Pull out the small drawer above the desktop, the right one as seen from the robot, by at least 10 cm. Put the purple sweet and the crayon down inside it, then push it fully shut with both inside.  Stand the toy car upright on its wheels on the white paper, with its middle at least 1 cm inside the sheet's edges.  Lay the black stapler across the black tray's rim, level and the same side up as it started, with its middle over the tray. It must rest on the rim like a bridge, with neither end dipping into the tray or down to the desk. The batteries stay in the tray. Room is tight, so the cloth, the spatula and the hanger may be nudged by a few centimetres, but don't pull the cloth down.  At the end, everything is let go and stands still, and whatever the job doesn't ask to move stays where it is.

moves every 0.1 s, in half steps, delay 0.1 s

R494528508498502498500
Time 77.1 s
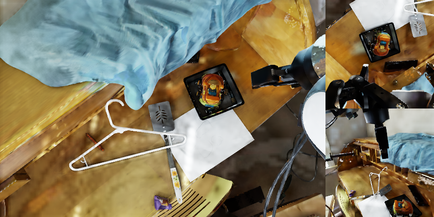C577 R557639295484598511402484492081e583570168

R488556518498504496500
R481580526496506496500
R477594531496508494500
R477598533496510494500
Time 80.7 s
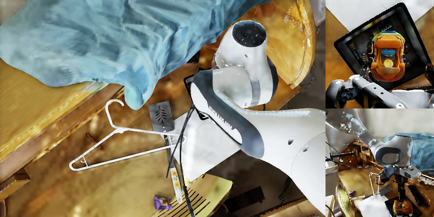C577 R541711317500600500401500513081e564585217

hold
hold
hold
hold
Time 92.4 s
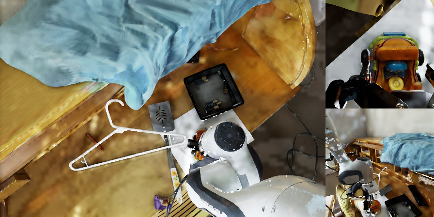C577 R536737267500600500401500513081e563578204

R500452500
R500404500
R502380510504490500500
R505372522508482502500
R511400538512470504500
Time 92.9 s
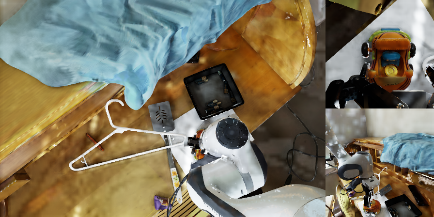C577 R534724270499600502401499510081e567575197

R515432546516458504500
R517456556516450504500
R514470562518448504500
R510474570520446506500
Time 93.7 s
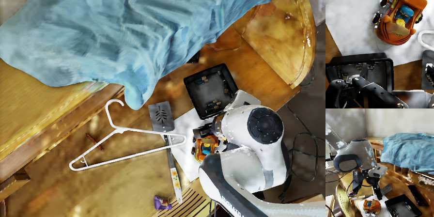C577 R538709286488598518407496463081e572572190

R502472588522446509500
R504478590524446509500
R504482592524446507500
R504488602528462511468
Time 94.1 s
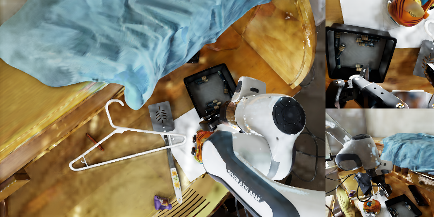C577 R539702296477594524421497439081e573573191

R503492612530478515468
R503498606526488515470
R503504610528496517480
R503506614528500519489
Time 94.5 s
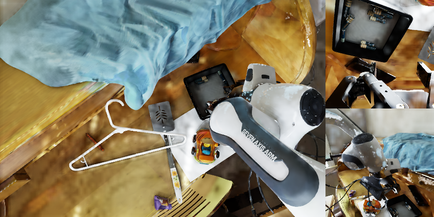C577 R540698308466588534427498432050e571574195

R503508614528504519500
R505508618530506519500
R505508622530506519500
R503510618528504519500
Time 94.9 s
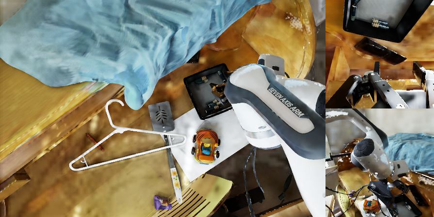C577 R542696321458578547424499435048e570577203

R493512618526504519500
R483514618524502519500
R477516605520502514500
R470520593512502508500
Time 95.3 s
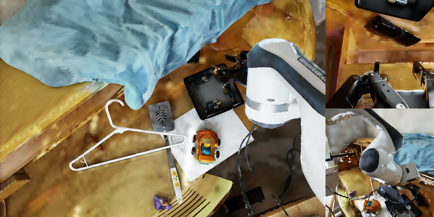C577 R541694335452567557423499436048e570580210

R466524577508500504500
R462524565
R467526555
R473526547
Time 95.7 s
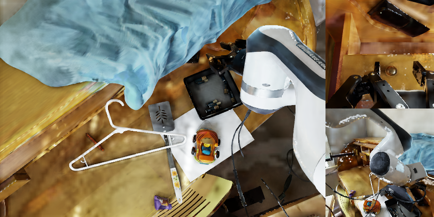C577 R537693343450564558424500435048e569584216

R477526541
R479526538
R481528534
R481528530
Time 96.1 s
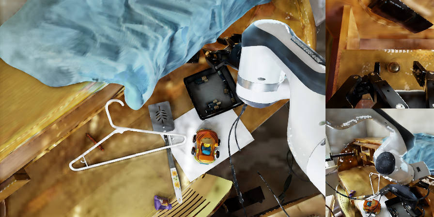C577 R535693346450563559424500435048e568585218

R483528528
R485530524
R487530522
R490530520
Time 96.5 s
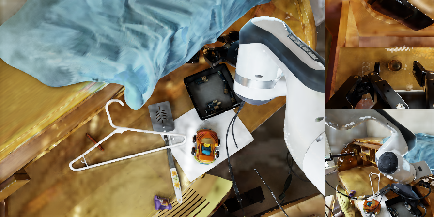C577 R534693348449563559424500435048e568586219

R492530518496504498500
R492530516496504496500
R494530514496504496500
R494530512
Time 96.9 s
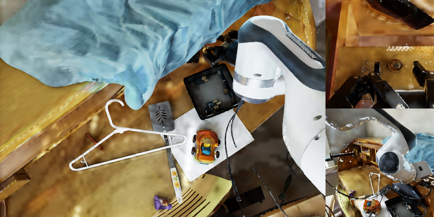C577 R533693349449563559424499435048e567587220

R496530512498502496500
R496528512
R498520510
R502510508
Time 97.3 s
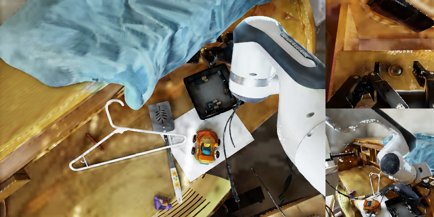C577 R532697350450564558423499436048e567588222

R502500504
R504494500
R502492498
R502494496
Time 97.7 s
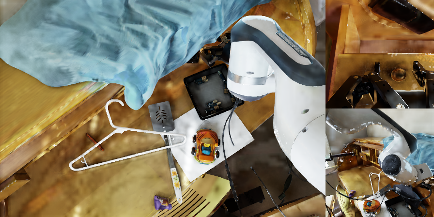C577 R533697351451564559423500436048e566589223

R500496494
R498496494
R498496494
R500496494
R500496494
R500496494
R500496494
R500496494
R500498494
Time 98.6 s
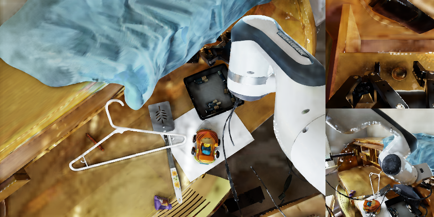C577 R533697351451564559423500436048e566589223

R500500494
hold
hold
hold
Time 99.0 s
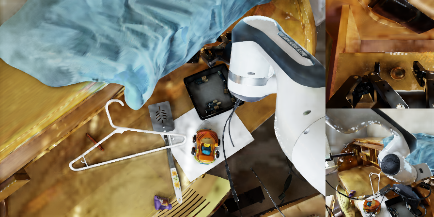C577 R533697350451564559423500436048e566589222

hold
hold
R498500502500500500460
R498500502500500500460
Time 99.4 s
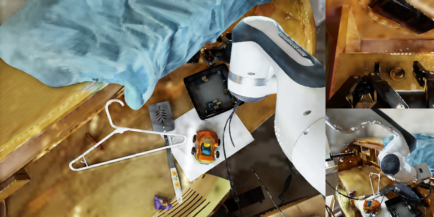C577 R533697350451564559423500436046e566589222

R498500502500500500460
R500500502500500500464
R500500502500500500473
R504500504500502500477
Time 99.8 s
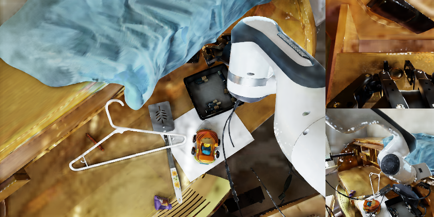C577 R532697350451564559423500436023e566589222

R504500504500502500477
R504500504500502500477
R504500504
R504500504
R504500504
R504500504
R524500481
R543500457
R545500455
R558500437
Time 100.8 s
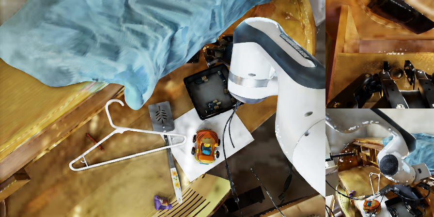C577 R534697348451564559423500436023e567587221

R568500428
R560500437
R564500434
R562500435
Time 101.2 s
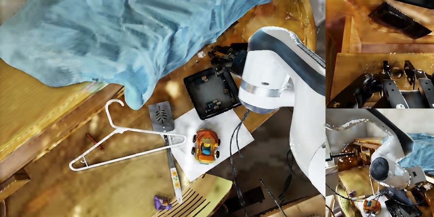C577 R540697340451564559423500436023e569584216

R560500437
R549500451
R543500457
R539500463
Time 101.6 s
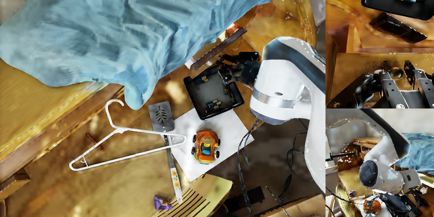C577 R545697333451564559423500436023e571581211

R537500465
R535500469
R533500471
R531500473
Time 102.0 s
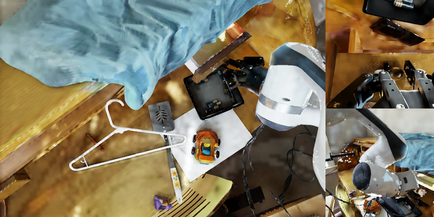C577 R548697330451564559423500436023e573579209

R531500475
R529500475
R527500479
R522500485
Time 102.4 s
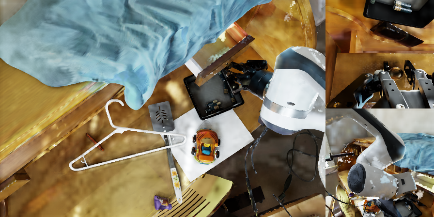C577 R550697328451564559423500436023e573578207

R518500488
R516500490
R516500492
R516500492
R514500494
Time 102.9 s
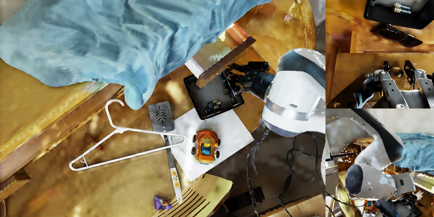C577 R551697326451564559423500436023e574578206

R512500496
R510500500
R508500502
R506500504
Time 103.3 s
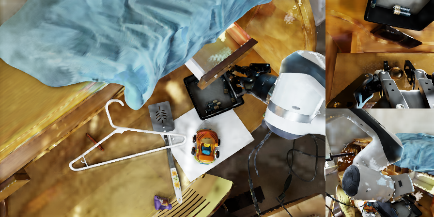C577 R552697325451564559423500436023e574578206

R504500506
R504500506
R504500506
R504500506
R504500506
R504500506
R504500506
R504500506500500500518
R504500506500500500518
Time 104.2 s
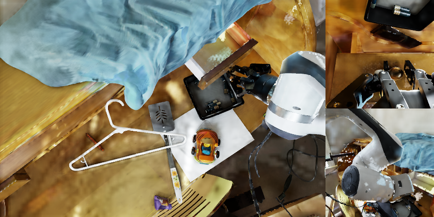C577 R552697325451564559423500436023e574577205

R504500506500500500518
R496500506500498500510
R486498504
R482498504
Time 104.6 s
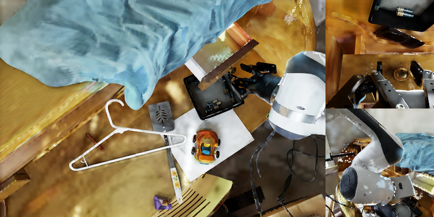C577 R555697325452564560422500437041e575577205

R484498504
R484498504
R484500504
R488504500
R492506498
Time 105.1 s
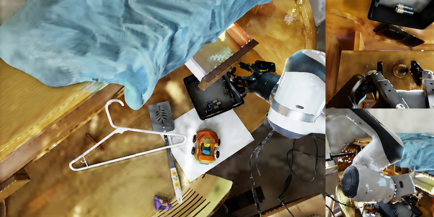C577 R553696326451564560423500436041e574577206

R496508498
R515508472488502492500
R533510447478502483500
R540506435474502481500
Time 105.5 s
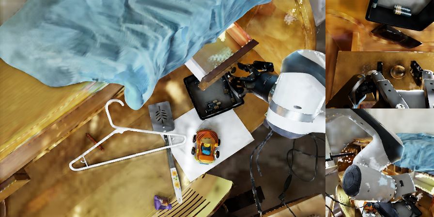C577 R554698325452568556424500435041e574577205

R506500428480504484500
R470494425486506490500
R442496421488504492500
R428500422490504492500
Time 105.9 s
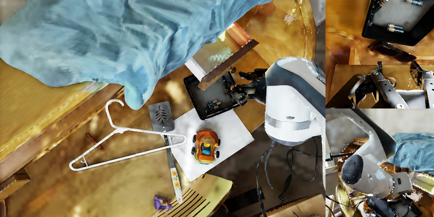C577 R552700317456575549424498435041e573576202

R426502426490504492500
R428502432492504492500
R455498449494504494500
R457498451494506494500
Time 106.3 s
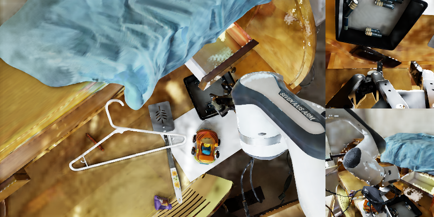C577 R538702308458579545425498434041e570575199

R455498451494506492500
R443500445494506492500
R455498453496504494500
R451500451496504494500
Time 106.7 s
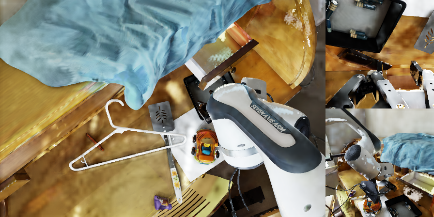C577 R528703303460582542425497434041e568575198

R451502451494504492500
R443506449492504492500
R459504457494504492500
R455508457496506492500
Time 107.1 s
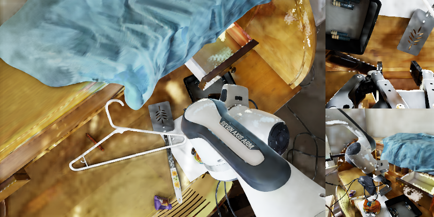C577 R518704297462584539425496434041e565575196

R453512457494506492500
R443518455494506492500
R459516465496506494500
R457518465496506494500
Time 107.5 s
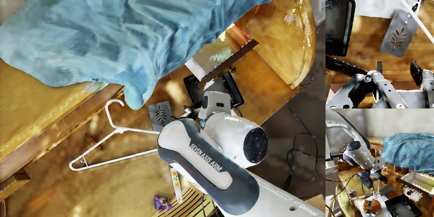C577 R508705291463586536425496434041e562575196

R453520465498506494500
R443522461498506492500
R457518469500504494500
R453522467500504494500
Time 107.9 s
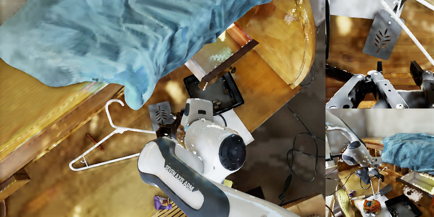C577 R498708286465587534425496434041e558576197

R453522469500506494500
R443524467500506494500
R461520475502506496500
R457522473502506496500
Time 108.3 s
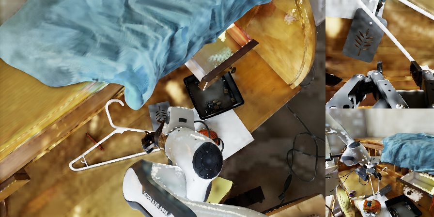C577 R488711280467588533426496433041e553578197

R453524477502506496500
R441524475502506496500
R452518485502506496500
R446520485504506498500
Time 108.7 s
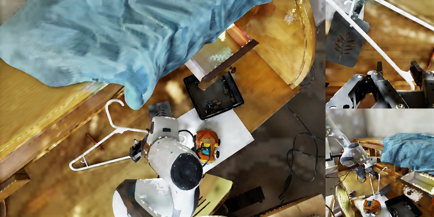C577 R480714274468590531425497433041e547580195

R442522487504506498500
R432526482504504498500
R448520491504504498500
R444524489
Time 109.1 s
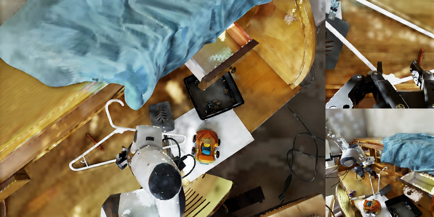C577 R470718269469590531426498433041e539583192

R440524489502504496500
R434524486502504496500
R444522489
R450522489
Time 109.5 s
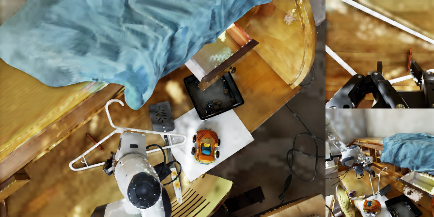C577 R460721265470590532426499433041e532586189

R460520495
R466516499
R470512499
R474510499498504498500
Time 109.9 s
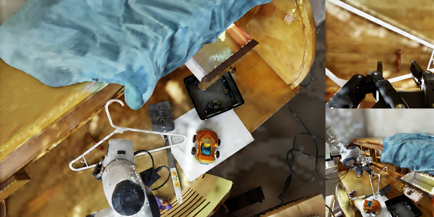C577 R454724263471590532426500433041e527590186

R480508500
R482506500
R484506500
R486506500
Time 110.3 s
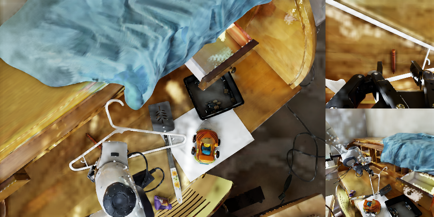C577 R451725262471590532425500433041e524592184

R486506500
R492504502
R496502504
R500500506
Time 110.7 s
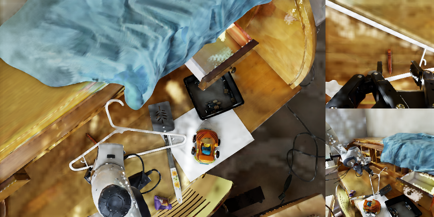C577 R449726261471590532425500433041e523593183

R502500508
R504498508
R504498506
hold
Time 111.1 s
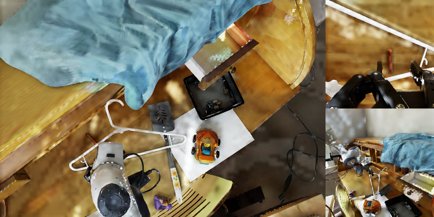C577 R449726262472590532425500434041e522593183

hold
hold
hold
hold
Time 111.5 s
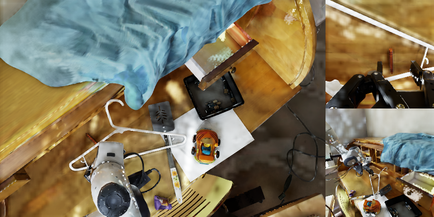C577 R449725262472590532424500435041e522593183

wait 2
R492524510500500500481
R484544520500500500481
R484544520500500500484
R479550528500502500494
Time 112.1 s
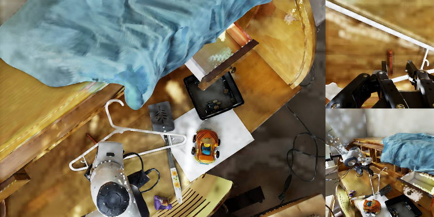C577 R448729262473591531424500435021e520595184

R477548527
R477540523
R477538521
R479532522
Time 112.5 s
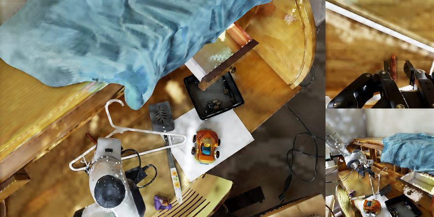C577 R446735265474591531424500435022e517600187

R482526520
R484522518
R486518516
R486516514
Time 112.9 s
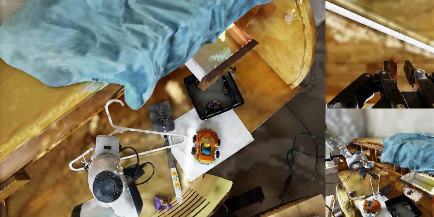C577 R445739267474592531424500435022e515603190

R488514514
R488512512
R490510512
R492508512
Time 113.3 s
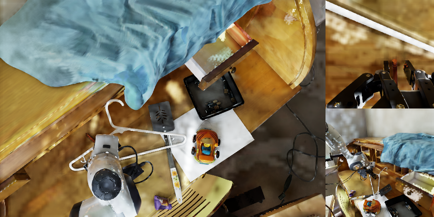C577 R444741267474592530424500435022e513605191

R492506510
R494504510
R494502508
R496500508
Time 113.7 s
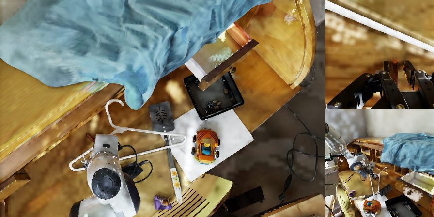C577 R443742268474592530424500436022e513606191

R496500506
R496500506
R498500506
R500500504
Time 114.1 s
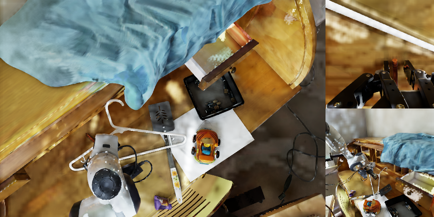C577 R443742268473591532424500436022e513606192

hold
hold
hold
hold
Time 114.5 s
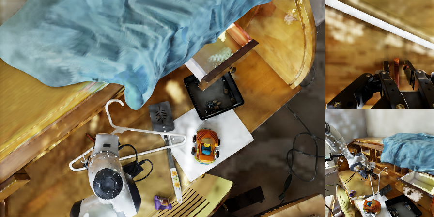C577 R443742269473591532424500435022e513606193

hold
hold
hold
R500500500500500500478
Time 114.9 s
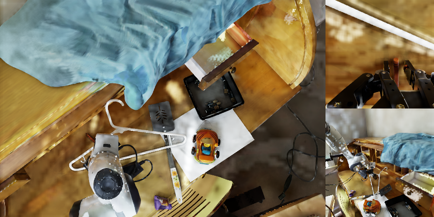C577 R443742269473591532424500435022e513606193

R500500500500500500478
R500500500500500500480
R500500500500500500490
R500500498500500500494
